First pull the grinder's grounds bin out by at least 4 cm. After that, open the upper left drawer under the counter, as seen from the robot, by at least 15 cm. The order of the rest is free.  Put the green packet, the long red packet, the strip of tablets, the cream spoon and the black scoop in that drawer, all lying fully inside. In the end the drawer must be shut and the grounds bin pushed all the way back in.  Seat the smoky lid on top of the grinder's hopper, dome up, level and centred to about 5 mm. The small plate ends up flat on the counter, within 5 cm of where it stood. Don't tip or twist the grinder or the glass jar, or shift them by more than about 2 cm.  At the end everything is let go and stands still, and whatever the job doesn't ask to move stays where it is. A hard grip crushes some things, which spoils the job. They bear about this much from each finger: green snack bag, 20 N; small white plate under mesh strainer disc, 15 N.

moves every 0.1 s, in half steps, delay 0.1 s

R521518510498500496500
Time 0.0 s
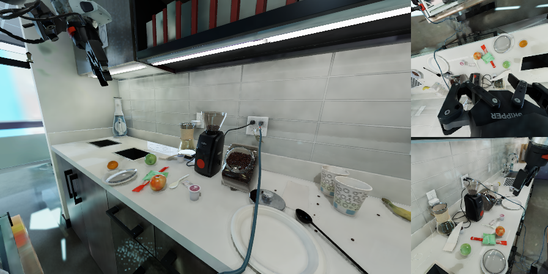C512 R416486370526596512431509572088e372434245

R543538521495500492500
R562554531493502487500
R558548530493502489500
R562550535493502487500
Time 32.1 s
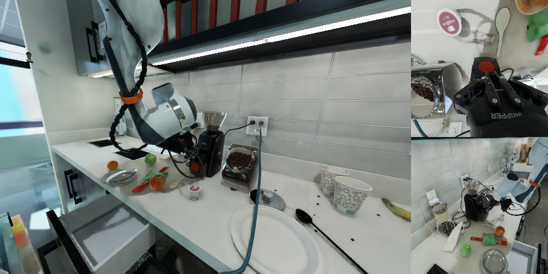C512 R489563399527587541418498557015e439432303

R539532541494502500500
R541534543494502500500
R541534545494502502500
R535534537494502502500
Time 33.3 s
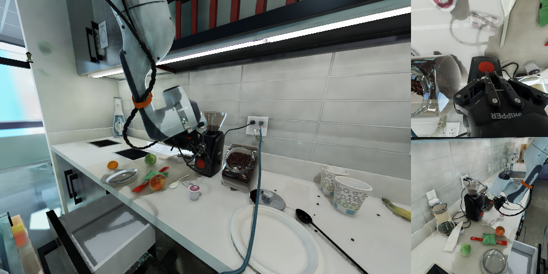C512 R495563407528588539418500557015e444436305

R525528518
R514516497
R505506482
R500498468
R498498468
R491496459
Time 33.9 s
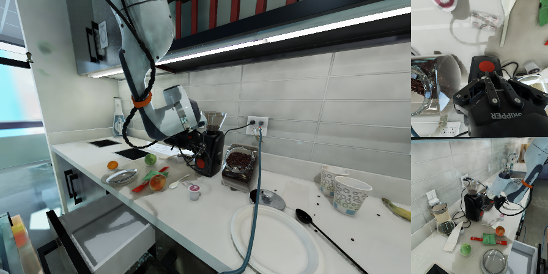C512 R495561406528587540418500557015e443435304

R485500457
R481502455
R483504457
R485504461
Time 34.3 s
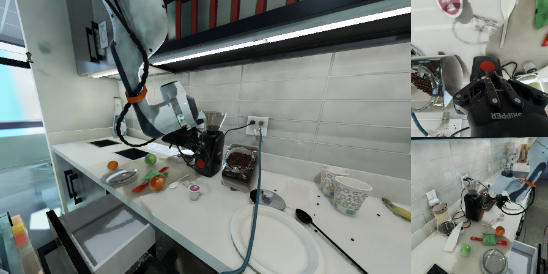C512 R494559403528587540418500557015e441433302

R487504463
R489506465
R489506465
R490508469
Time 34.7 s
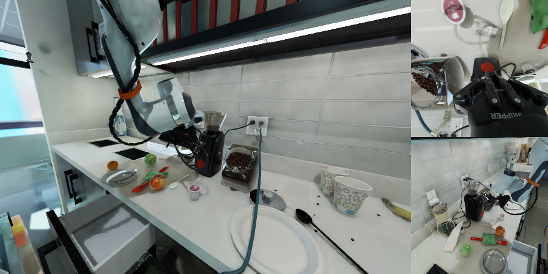C512 R492557400528587540418500557015e438431300

R492510475
R493512479
R495514484
R497516486
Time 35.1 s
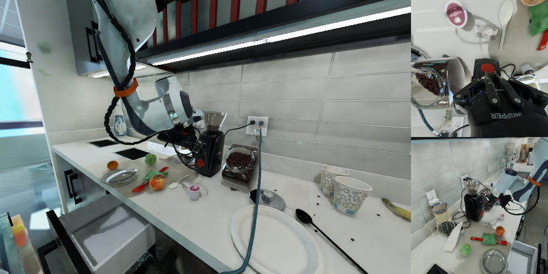C512 R492557398528587539418500557015e436430299

R497516486
R499514488
R501510492
R502508496
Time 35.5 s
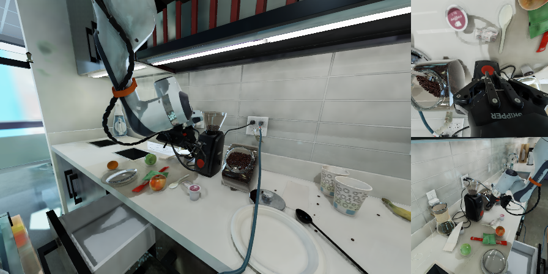C512 R491558397527588539418500558015e436430299

R502504498
R502504500
R502504500
R502504500
R502504500
hold
